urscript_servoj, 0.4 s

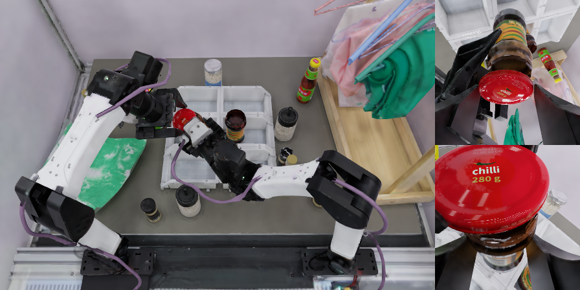R joints 60 103 53 49 26 -23, 331 86 196, 83 56 -4, 53 -75 39, 57. L joints -24 88 97 -76 6 -111, 303 118 271, 30 -25 -92, 95 -2 31, 66. Camera -166 7 969, 49 2 -87, 0 -100 -2
servoj([1.0419, 1.8007, 0.9172, 0.8540, 0.4468, -0.4045]) # right
rq_move(87) # right
servoj([-0.4194, 1.5418, 1.6929, -1.3323, 0.1058, -1.9441]) # left
rq_move(62) # left

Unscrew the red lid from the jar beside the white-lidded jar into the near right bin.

servoj([1.1989, 1.5484, 0.7325, 0.7495, 0.9440, -0.2455]) # right
rq_move(207) # right
servoj([-0.4426, 1.5529, 1.6852, -1.3021, 0.0806, -1.8957]) # left
rq_move(181) # left
